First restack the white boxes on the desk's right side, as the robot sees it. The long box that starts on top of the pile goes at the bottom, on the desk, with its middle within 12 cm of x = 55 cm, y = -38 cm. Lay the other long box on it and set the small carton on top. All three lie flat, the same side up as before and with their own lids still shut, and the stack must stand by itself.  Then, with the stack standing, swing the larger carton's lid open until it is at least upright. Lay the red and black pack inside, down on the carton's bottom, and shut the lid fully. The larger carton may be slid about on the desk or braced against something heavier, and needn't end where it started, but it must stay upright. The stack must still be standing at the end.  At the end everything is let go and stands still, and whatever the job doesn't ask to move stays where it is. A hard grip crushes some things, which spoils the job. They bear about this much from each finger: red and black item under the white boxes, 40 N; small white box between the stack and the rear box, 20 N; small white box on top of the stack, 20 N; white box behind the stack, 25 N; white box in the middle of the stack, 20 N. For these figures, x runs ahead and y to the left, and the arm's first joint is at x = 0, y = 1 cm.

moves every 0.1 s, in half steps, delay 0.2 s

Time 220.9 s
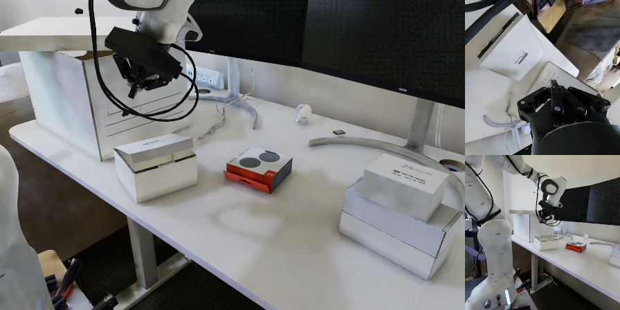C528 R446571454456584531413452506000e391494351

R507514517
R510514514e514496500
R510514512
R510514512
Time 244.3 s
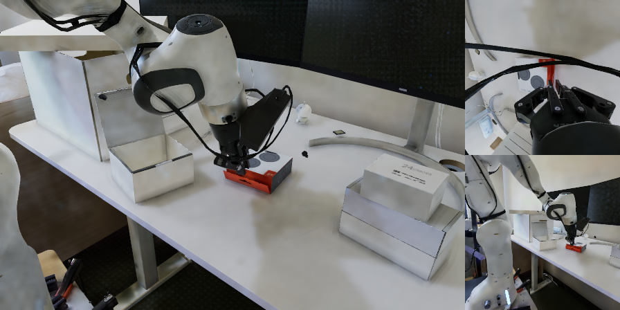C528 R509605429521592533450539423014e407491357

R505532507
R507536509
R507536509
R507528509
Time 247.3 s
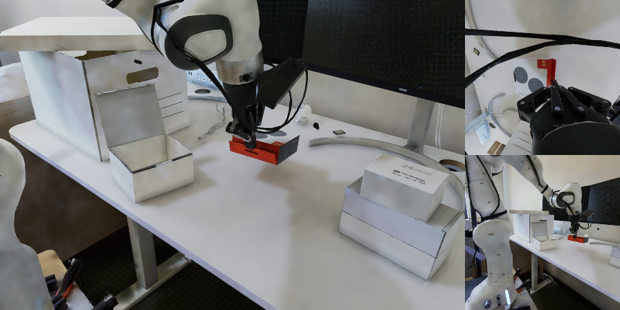C528 R514593434514597521448525418001e409491360

hold
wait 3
R496458499500502502499
R496414497499504504499
R482388497499508506499
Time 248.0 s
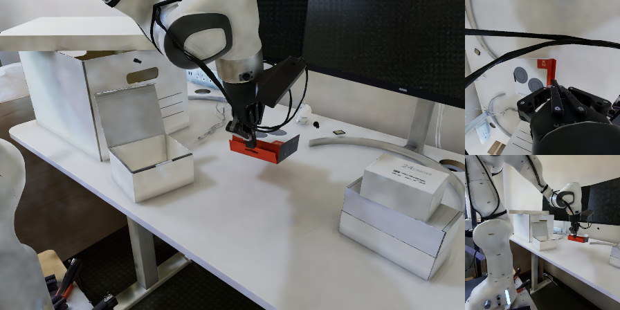C528 R514593434514597521448525419001e408491360

R470380495499510508499
R445414491498512510499
R427446488498514510499
R423474490498514510499
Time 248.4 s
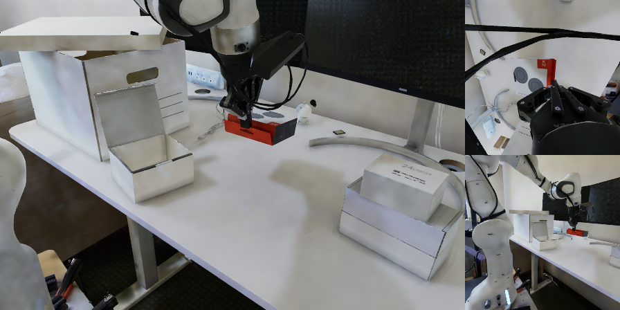C528 R510579433511597519444522420001e402492358

R414488492498514512499
R404498495500516512499
R399500496500516512499
R395498496502516512499e438522460
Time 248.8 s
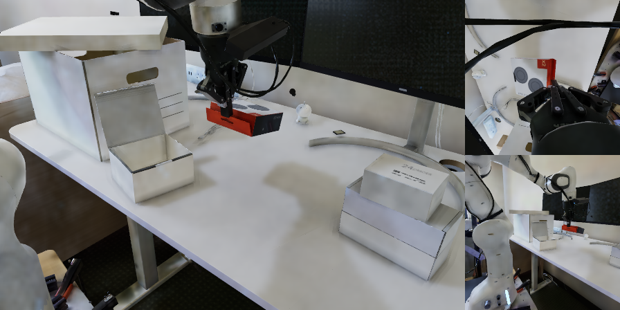C528 R499573430507599515437516424001e393494355

R393496495502516512499e438526456
R395496496502516512499
R395496496504516513499
R395496496504516513499
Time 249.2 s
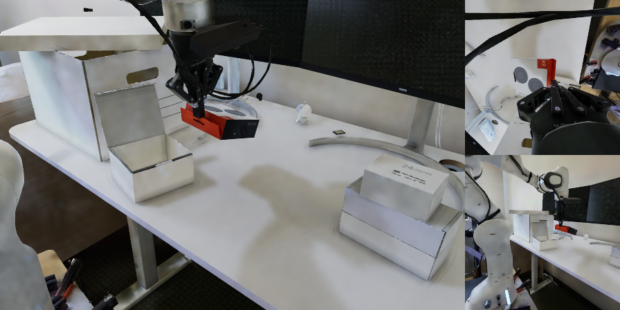C528 R484573428503599511430509429001e385497352

R397498496504514513499
R395498499504514513499
R396500504504514511499
R402500507504512511499
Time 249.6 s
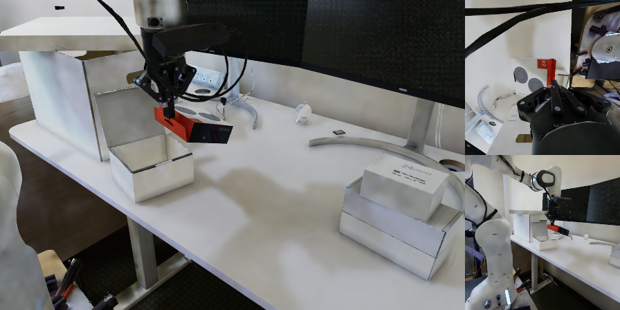C528 R470572426497600509424503435001e376501347

R428500507505508507499
R441502515507504505499
R450506524507502505499
R451508529507500505499e496508471
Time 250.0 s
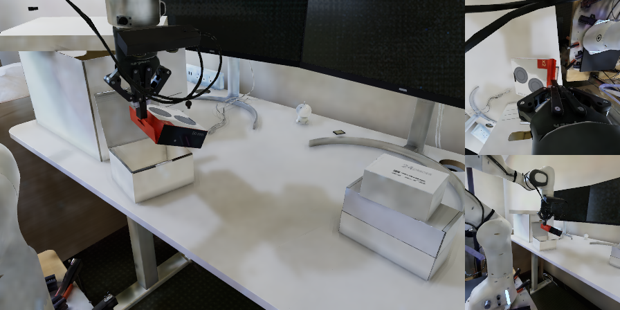C528 R457572425494600507420500440001e370506342

R455508529507500505499e500504474
R459506528508500503499
R466504525508498503499
R470504524508498503499
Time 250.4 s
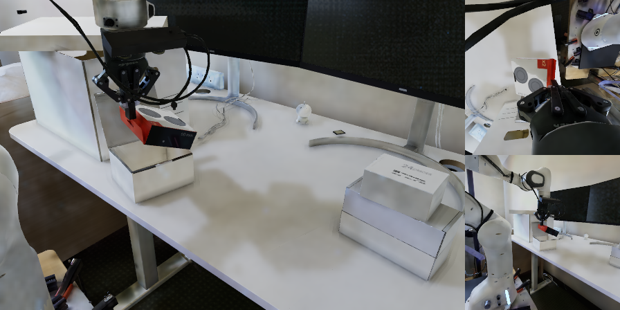C528 R451573427494600507419499441001e368508340

R472502524508498503499
R472502524508498503499
R474502524507498505499
R478502521507498505499
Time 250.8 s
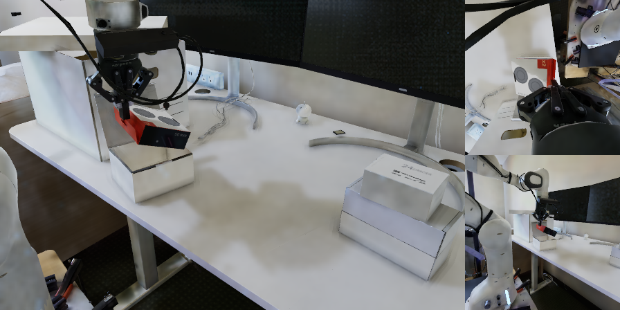C528 R448574428494600507419499442001e367508339

R483502518507498505499
R485500516507498505499
R487500516508498503499
R487500516508498503499
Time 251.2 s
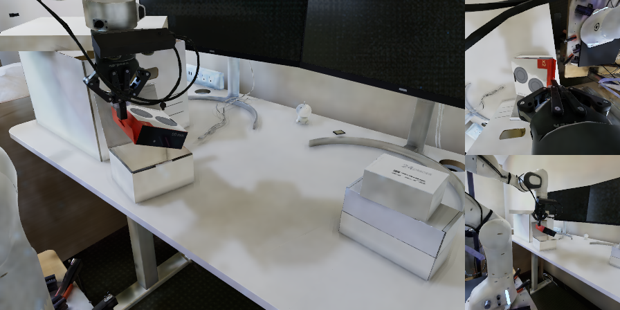C528 R447574429494600507419499442001e367509338

R487500516508498503499
R490500515508498503499
R496498512
R501498506
R505498505
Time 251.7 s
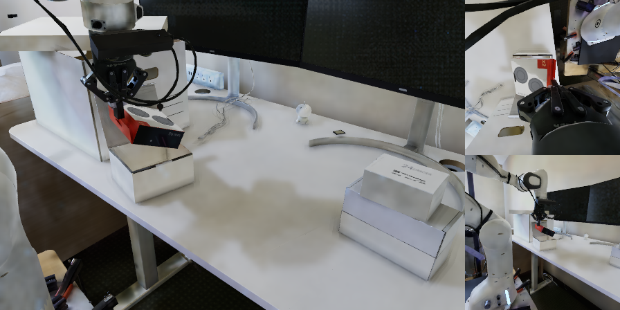C528 R445574430492599509419499441001e367509338

R506500503
R504500501
hold
hold
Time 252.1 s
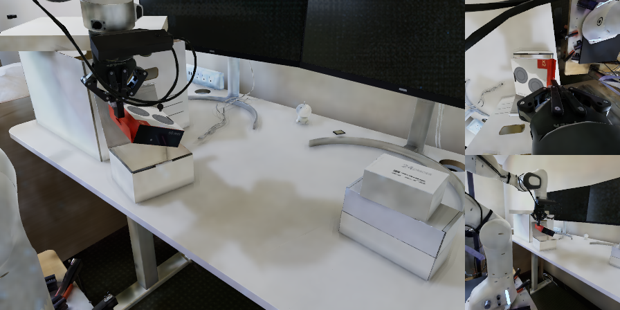C528 R445574431492599510419500441001e367509337

hold
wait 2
R498516502
R498530502
R498542500
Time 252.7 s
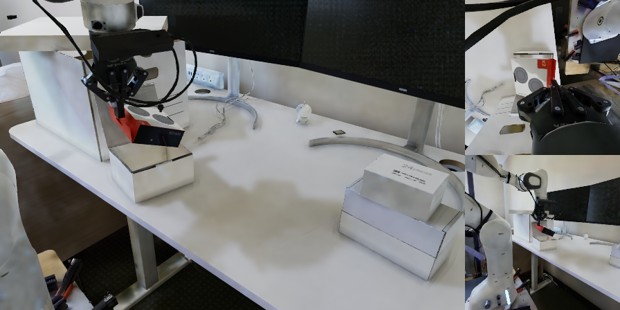C528 R445574431492599511419500441001e367509337

R498548500
R500538500495498495499
R500528502489498490499
R497524508484496485499
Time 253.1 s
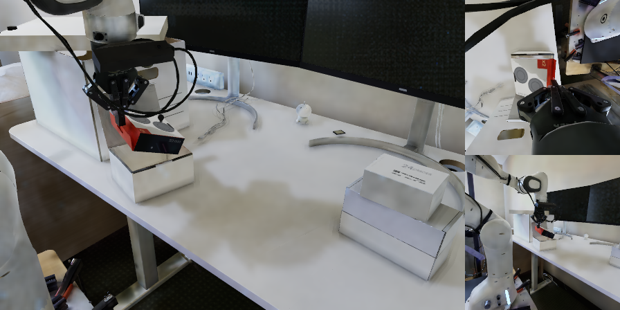C528 R445579430491599511419500442001e367509336

R494524511478498482499
R501538508482500485499
R507548505485502490499
R514560502489504492499
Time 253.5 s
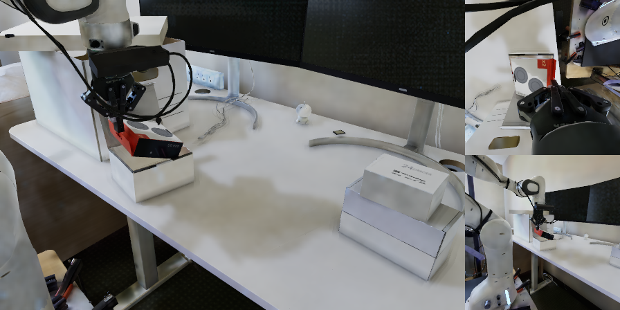C528 R443583432496600507420501440001e366509337

R516572501493504495499
R516580501495504495499e519480519
R514580504497504495499e518482517
R507562505
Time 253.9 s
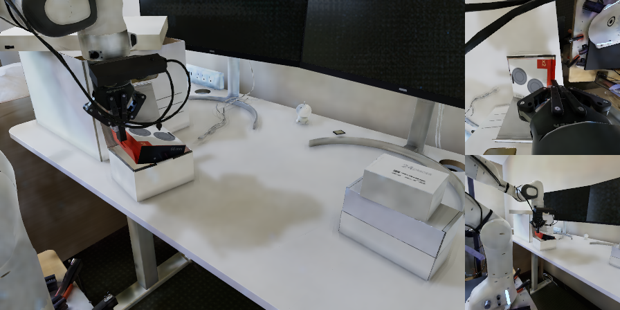C528 R444590432501600504420503440001e367509338

R499548504
R497528504
R497516504
R497508504498502498514
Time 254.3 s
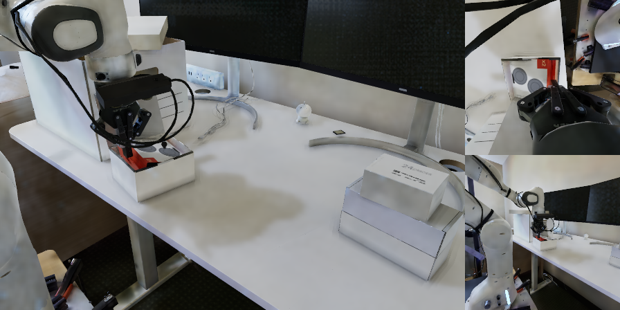C528 R446598432502600504420504440001e369507340

R497506504498502498505
R497506504
R498506502498502500494
hold
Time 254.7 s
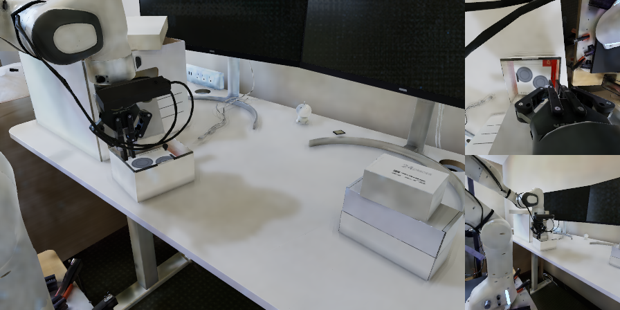C528 R446599433503600504420504440009e369507340

hold
hold
hold
hold
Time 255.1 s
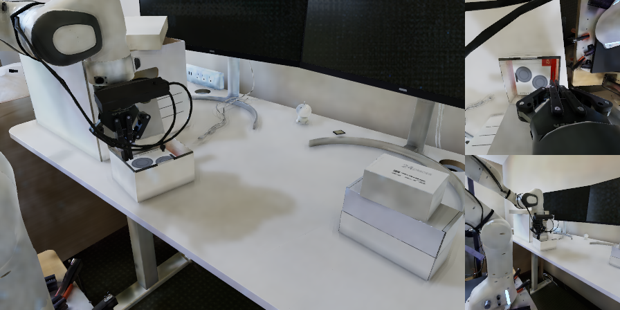C528 R445600433503600503420504441006e369507340

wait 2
R502478498
R502460498
R498420498
R495384491
R498398488
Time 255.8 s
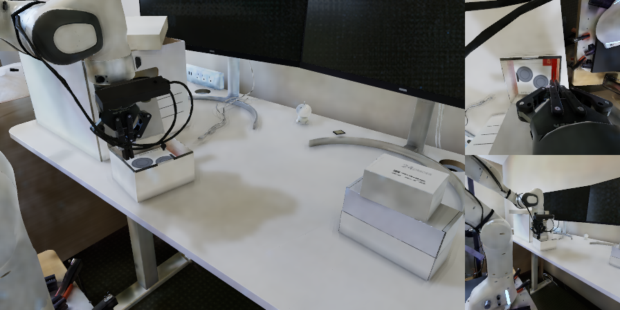C528 R445599434503600504419504441006e368507340

R498428486
R499464484
R499482482
R501488482
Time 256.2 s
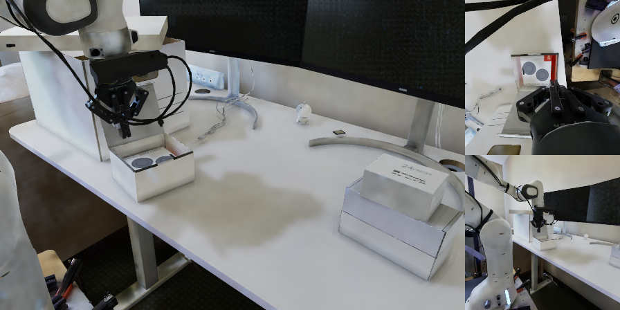C528 R445587435503600506419506441006e367509339

R501488482
R500488486
R499488492
R499492496
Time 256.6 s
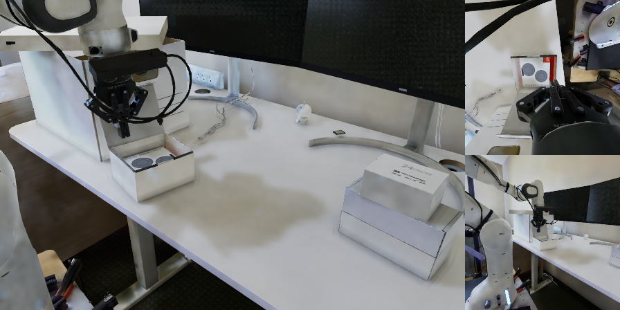C528 R445586433503600504419504441006e366509339

hold
hold
hold
hold
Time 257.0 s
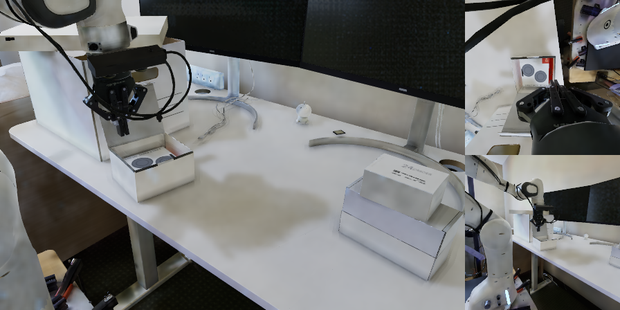C528 R445585432503600503419504441006e366509338

R501460520507496507490
R502418539514494516495
R503384557519492521495
R503370571520490525500
R492400586518488525500
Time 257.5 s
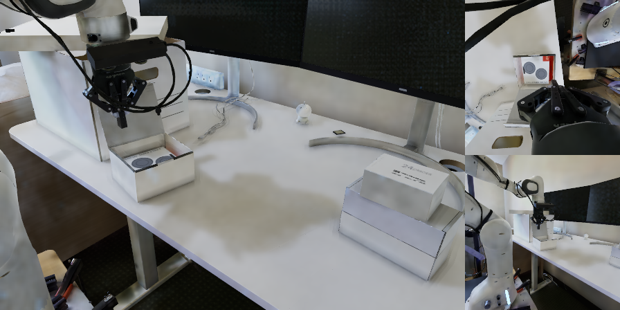C528 R445578434500600506419504441000e368508338

R482434598515488523500e575446536
R475464595511490520500
R464486598509492518500
R455496604508494513500
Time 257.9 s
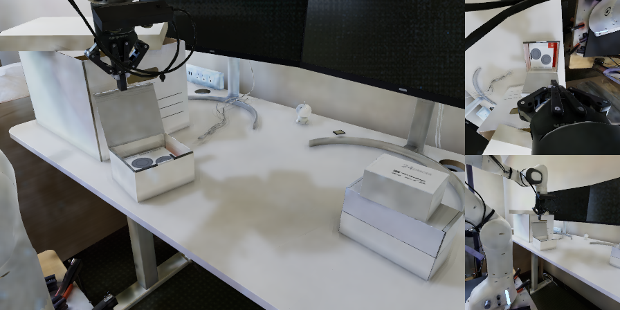C528 R445563444492599515420503440000e374503341

R448502611508496511500
R457504592507498507500
R459508593509498507500
R458510599511498508500
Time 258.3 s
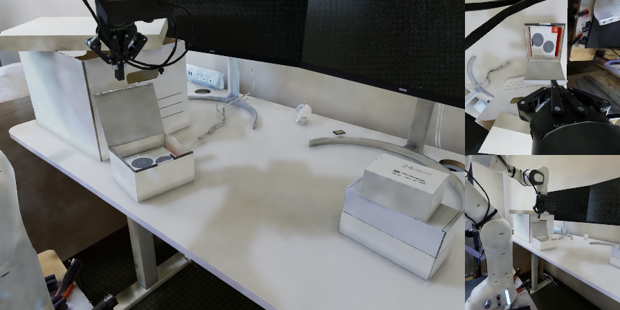C528 R440561455487598517422500438000e380499345

R461510595511498508500
R470530574509498507500
R480548551507500505500
R494556525505500505500
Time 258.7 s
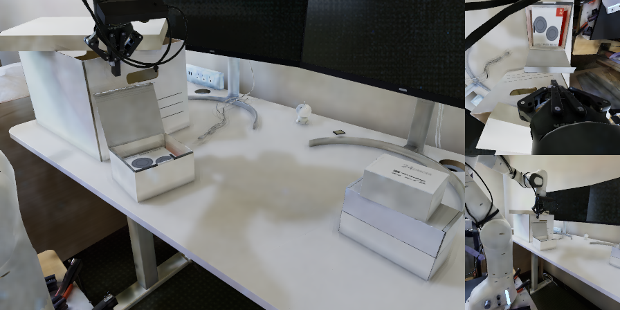C528 R435562465485597519422500437000e384497349

R503560507e516494499
R520546479502500500500
R535530459501498496500
R532518463
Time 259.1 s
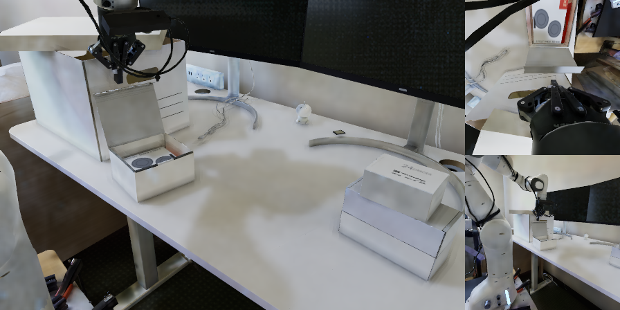C528 R436568467483597519421498438000e387496351

R540512450497496491500
R542512438494494489500
R531512444493492491500
R536518439490492488500
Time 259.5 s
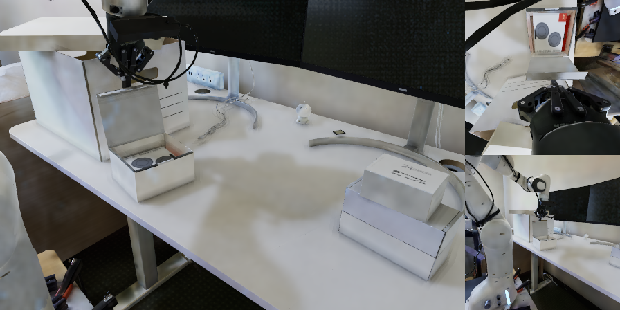C528 R442570461485597517420498440000e386496349

R543524432486492486500
R535524445490494488500
R537534443488494488500
R540544438486494486500
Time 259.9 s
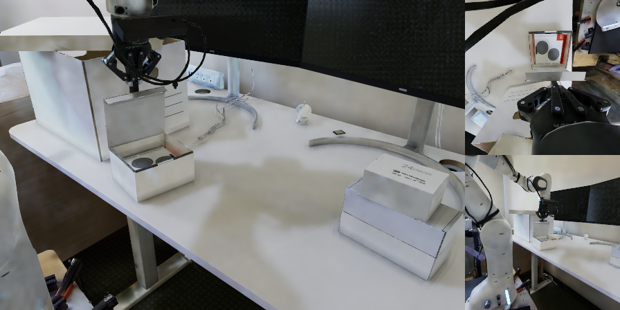C528 R449571453491599510420499440000e385497348

R532540448488492488500
R532550448489492490500e489506494
R534560451491492491500
R528554462495492491500
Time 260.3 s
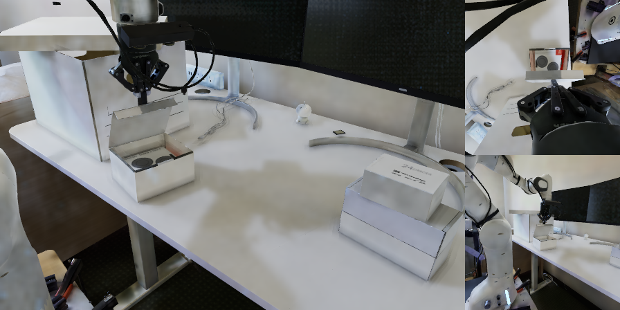C528 R454575445496600503420498440000e384497348

R530566466501492494500
R532576467503492494500
R527564472505494495500
R524568475505494497500
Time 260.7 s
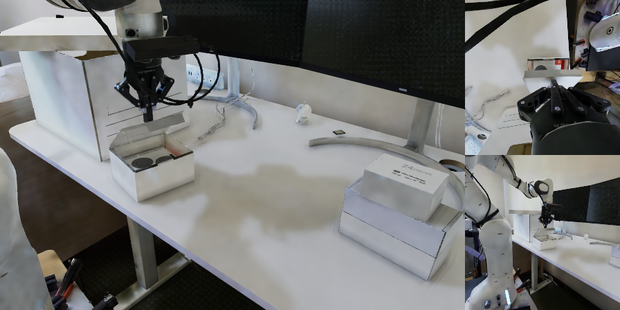C528 R458582439498600498420497440000e384497348

R521570481505492497500
R516568488505492497500
R511568494505492497500
R508560499504492499500
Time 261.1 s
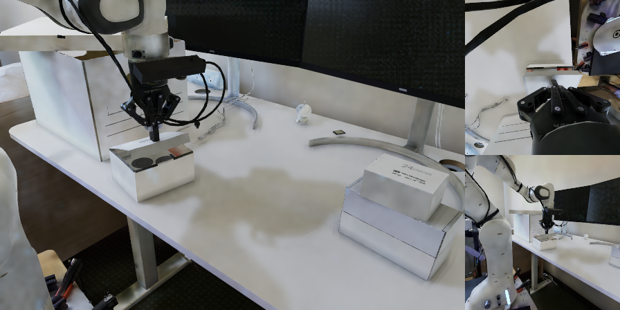C528 R461591435499600498420498440000e384497349

R503554505504492499500
R501540508504492499500
R498530510504494499500
R499486508504494499514
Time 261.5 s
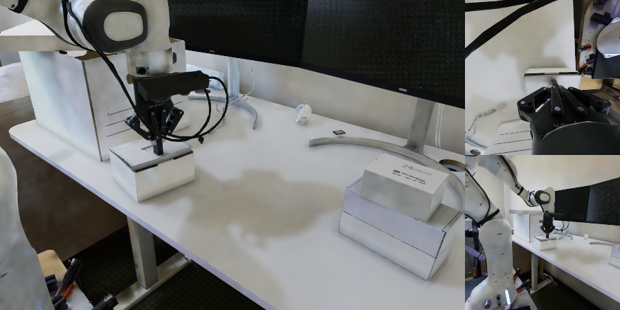C528 R462598433499600498420498440000e385496349

R499446508504494499510
R501412504504494499540
R505388497504494499537e479512468
R509380491504494499540e482510471
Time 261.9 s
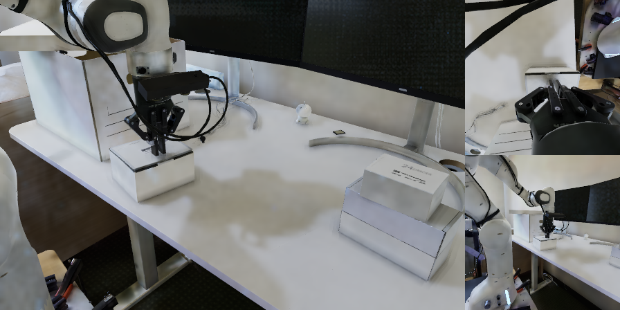C528 R462595434499600498420498440012e385497349

R508380489502492500540
R501420496502492500540
R496458501502492500540
R493490503500492502537
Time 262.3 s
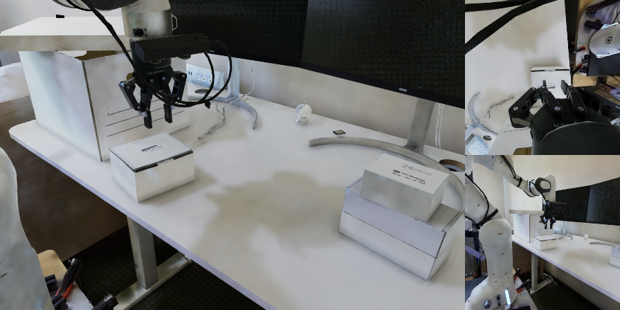C528 R464577432501600499420500440046e382498346

R493504503500490502527
R493506503500492502518
R495504505500492502508
R495504505502492502500
